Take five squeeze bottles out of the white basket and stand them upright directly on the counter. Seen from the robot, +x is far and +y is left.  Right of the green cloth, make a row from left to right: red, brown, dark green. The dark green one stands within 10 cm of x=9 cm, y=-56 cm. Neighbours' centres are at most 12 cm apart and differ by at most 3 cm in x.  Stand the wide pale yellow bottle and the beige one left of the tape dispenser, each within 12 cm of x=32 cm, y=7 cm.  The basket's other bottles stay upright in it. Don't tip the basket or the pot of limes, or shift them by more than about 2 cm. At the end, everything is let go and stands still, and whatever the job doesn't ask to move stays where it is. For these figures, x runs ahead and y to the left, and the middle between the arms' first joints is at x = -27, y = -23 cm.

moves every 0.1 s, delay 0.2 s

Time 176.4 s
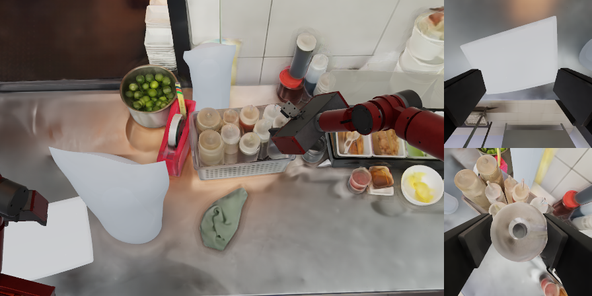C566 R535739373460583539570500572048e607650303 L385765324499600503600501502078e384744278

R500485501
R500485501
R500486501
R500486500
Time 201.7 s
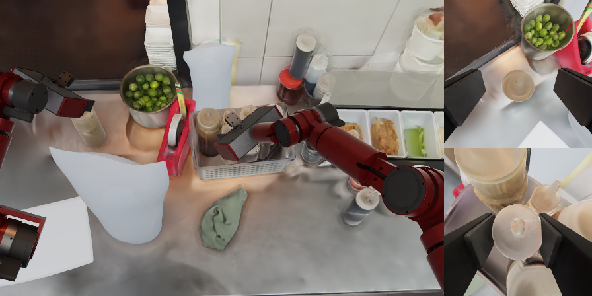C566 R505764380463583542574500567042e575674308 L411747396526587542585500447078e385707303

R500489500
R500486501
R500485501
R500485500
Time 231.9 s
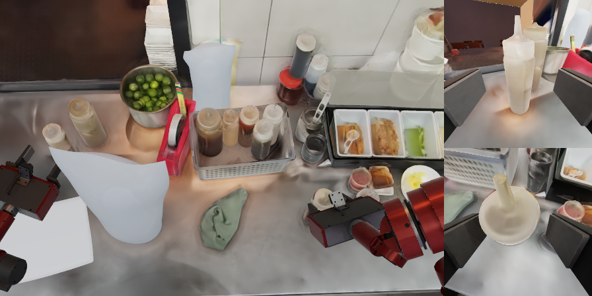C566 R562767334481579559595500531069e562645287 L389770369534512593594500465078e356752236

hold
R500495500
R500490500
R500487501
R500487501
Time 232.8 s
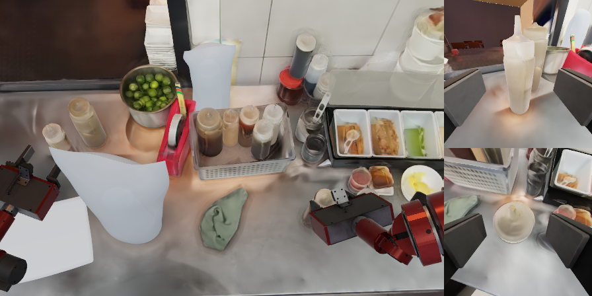C566 R562760334481579559595500531069e565637283 L389770369534512593594500465078e356752236

R499486501
R499486501
R500487500
R500488500
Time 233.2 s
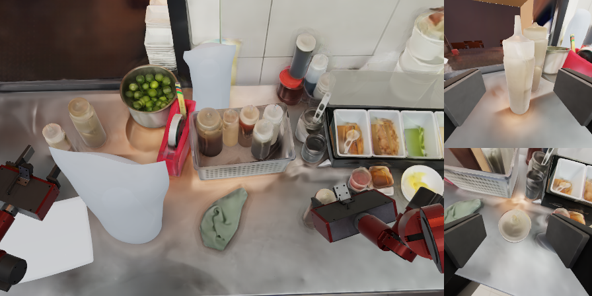C566 R562754334481579559595500531069e568633280 L389770369534512593594500465078e356752236

R500493501
R500497501
hold
hold
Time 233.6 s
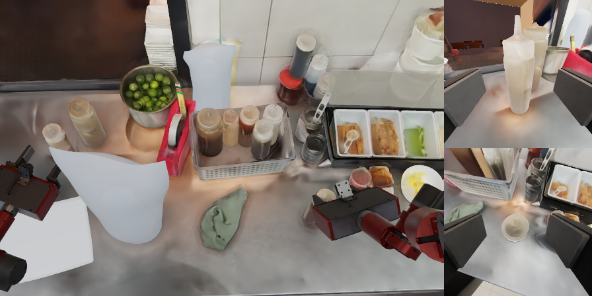C566 R562752334481579559595500531069e571630278 L389770369534512593594500465078e356752236

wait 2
R499500502e501500501
R495501508500498499500e501502503
R490503516501497498500e501505507
R485504524502497498500e500508510
R480504530502496498500e500510512
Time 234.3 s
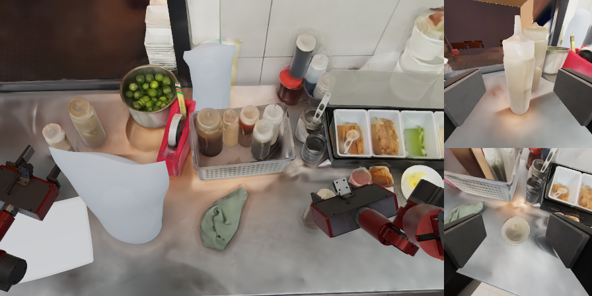C566 R560752338481578559594498533069e571631280 L389770369534512593594500465078e356752236

R474504535502495497500e500512514
R469503539503495497500e499515516
R465501541503496499500e499517517
R463500541503497499500e500518517
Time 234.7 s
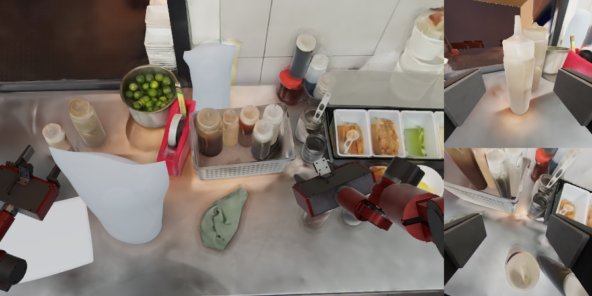C566 R548753355480577561592493539069e571636286 L389770369534512593594500465078e356752236

R462498541503498500500e500520518
R463496540502500501500e500521517
R465494539502501502500e500522516
R468492536501502503500e500522516
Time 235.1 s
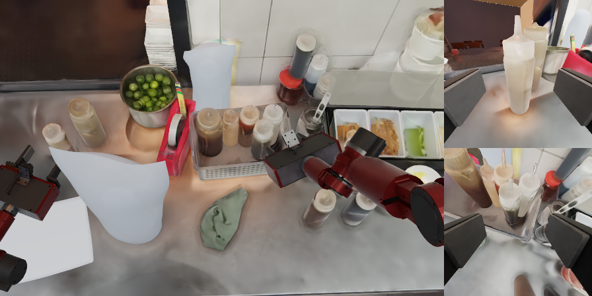C566 R534751370480574564591491540069e570643292 L389770369534512593594500465078e356752236

R473492533500503503500e501522515
R478491530499503503500e501521513
R483492527499504503500e500520511
R488493523499504504500e500519510
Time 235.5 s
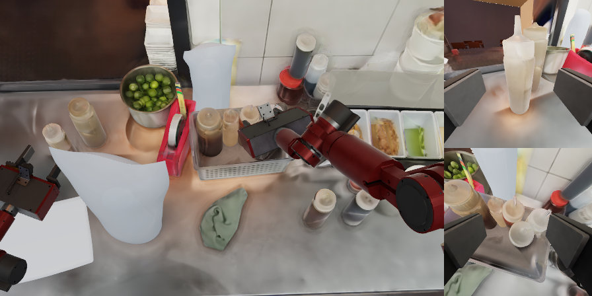C566 R521747386480573565593495536069e570653298 L389770369534512593594500465078e356752236

R491495518498504503500e501516508
R496496515498504502500e500513506
R497497511499502502500e500509504
R499498506e500505502
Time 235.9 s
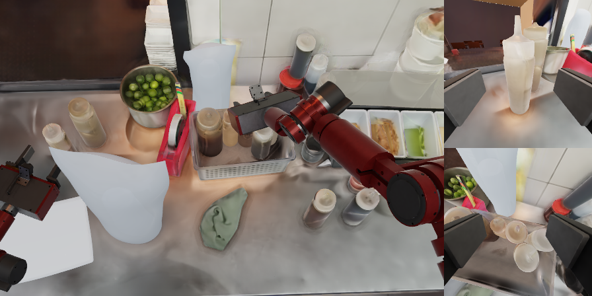C566 R518745393481574564595499530069e570658301 L389770369534512593594500465078e356752236

R499500502e500502501
hold
hold
hold
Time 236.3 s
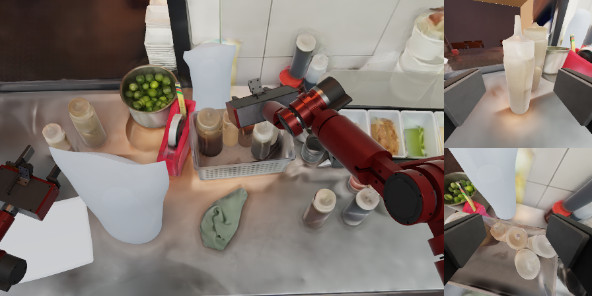C566 R517744394480574564595499530069e570661302 L389770369534512593594500465078e356752236

hold
R500504499496506500484
R501508499493511499484
R498511500496506499494
R497514500
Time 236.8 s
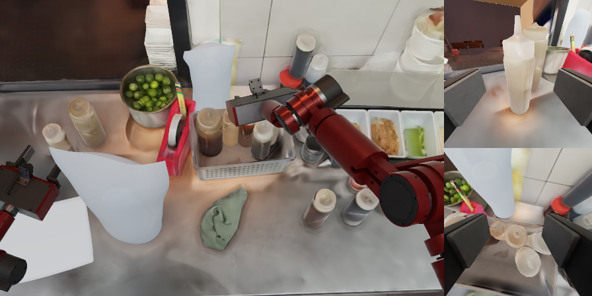C566 R518746394486578561598500522055e568663302 L389770369534512593594500465078e356752236

R500515499
R500515499
R500514500
R500514500
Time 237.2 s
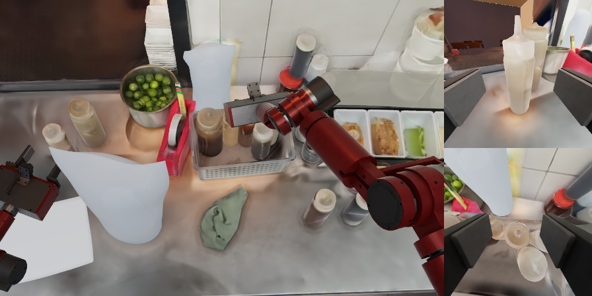C566 R518751394487578561598500521055e566668302 L389770369534512593594500465078e356752236

R500515500
R500515500
R500513499
R500512499
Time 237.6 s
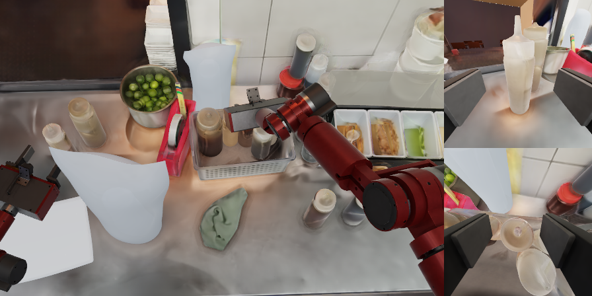C566 R518757394487578561598500521055e566672303 L389770369534512593594500465078e356752236

R500510500
R500509500
R500509500
R500509499
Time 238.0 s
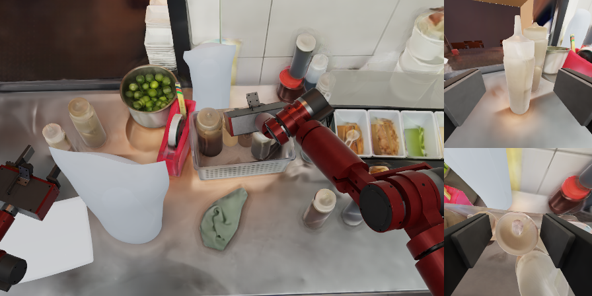C566 R518761394487578561598500521055e565675303 L389770369534512593594500465078e356752236

R499505499499501500460
R500502499499500500460
R500502499500500500460
R501502500500500499460
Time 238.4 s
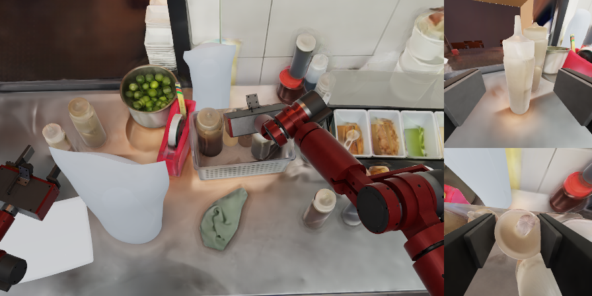C566 R517763394487578561598501520042e565677304 L389770369534512593594500465078e356752236

R500501499500499499460
R500496499
R501490499
R501486500
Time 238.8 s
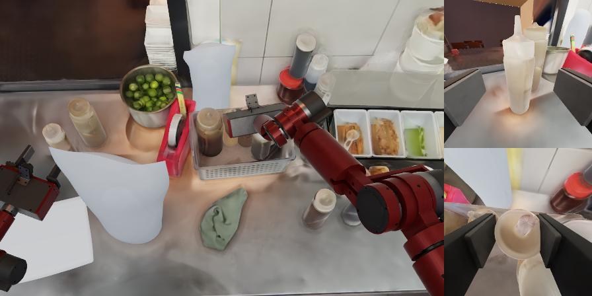C566 R518762394487579560598500521042e565676303 L389770369534512593594500465078e356752236

R500485501
R500485501
R500485501
R500485501
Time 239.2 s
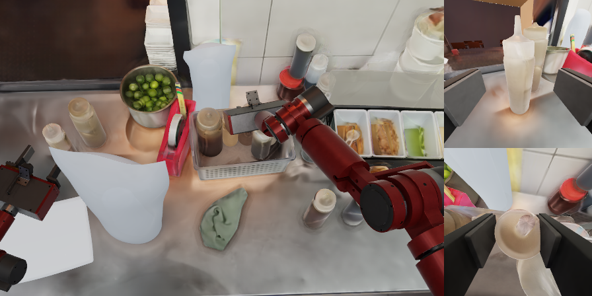C566 R518757394487579560598500521042e565672303 L389770369534512593594500465078e356752236

R500486500
R501485500
R501485501
R500485501
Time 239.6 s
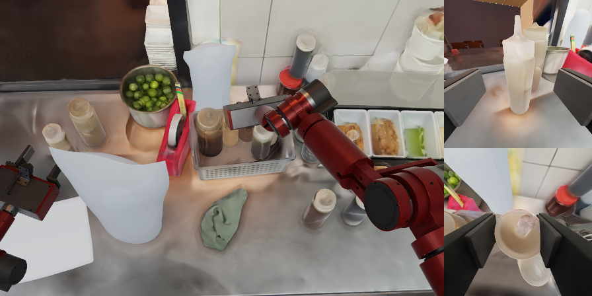C566 R518751394487579560598500521042e566668302 L389770369534512593594500465078e356752236

R500485501
R500485501
R500486500
R500486500
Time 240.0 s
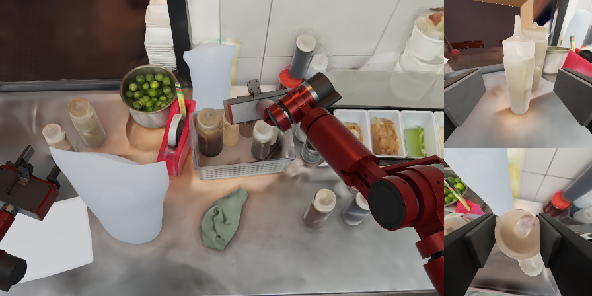C566 R518745394487579560598500521042e566665302 L389770369534512593594500465078e356752236

R500485501
R500485501
R500485501
R501485501
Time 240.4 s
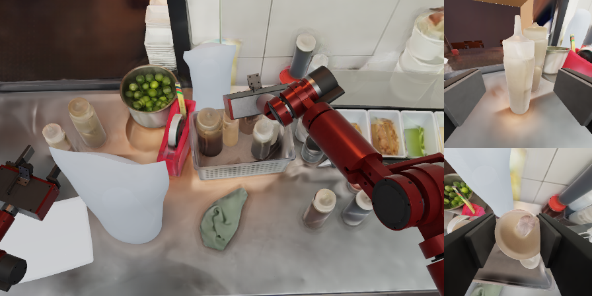C566 R517740394487579560598500521042e567661301 L389770369534512593594500465078e356752236

R501485501
R500485500
R500485500
R500485501
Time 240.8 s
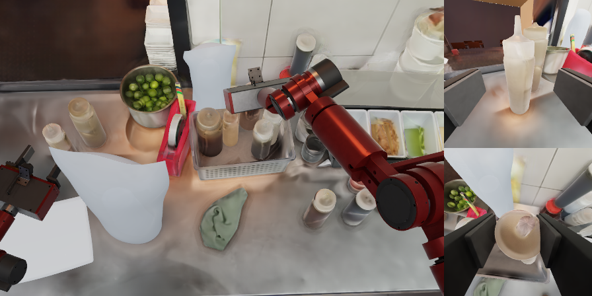C566 R518734394487579560598500521042e567658300 L389770369534512593594500465078e356752236

R500485501
R500486501
R500486501
R500492500
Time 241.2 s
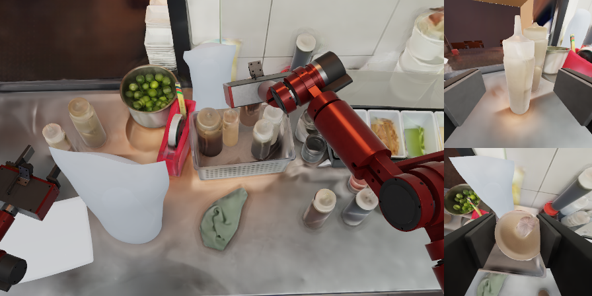C566 R518728394487579560598500521042e567656299 L389770369534512593594500465078e356752236

R500497500
hold
hold
R499499499e499499499
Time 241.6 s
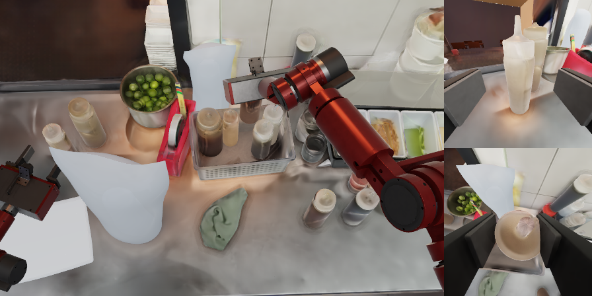C566 R517726394487579560598500521042e567654298 L389770369534512593594500465078e356752236

R494497493e499493496
R489495484501498500490e498484491
R485494476501496501490e498476485
R487493470501496500490e497472481
R490494465501497500490e496470477
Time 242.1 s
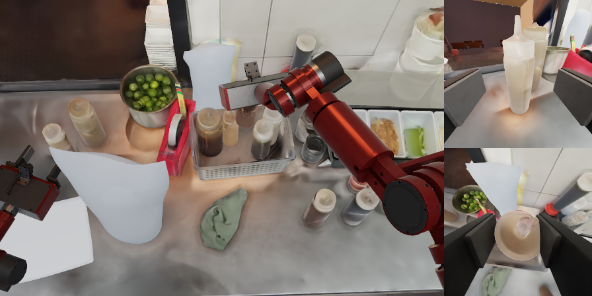C566 R514725387485578560597501523042e567649295 L389770369534512593594500465078e356752236

R494496461e496469474
R500499459e496470472
R504500460e496473471
R509501464e497477473
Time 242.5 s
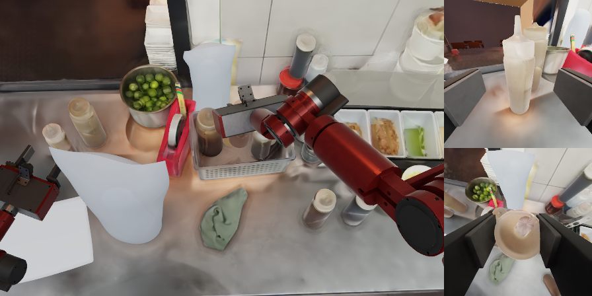C566 R511724371483578560597501526042e565638285 L389770369534512593594500465078e356752236

R511502469e498481476
R510502477e498487481
R506501487e498493488
R503500495e499497496
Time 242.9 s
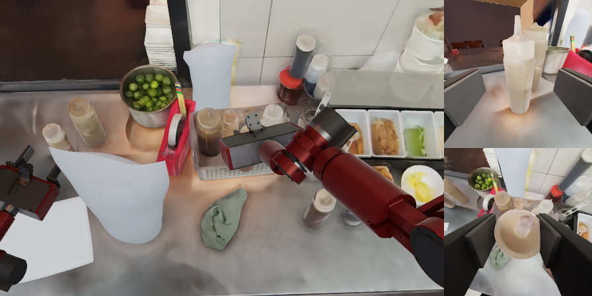C566 R515725358483578561597501526042e565630276 L389770369534512593594500465078e356752236

hold
hold
hold
hold
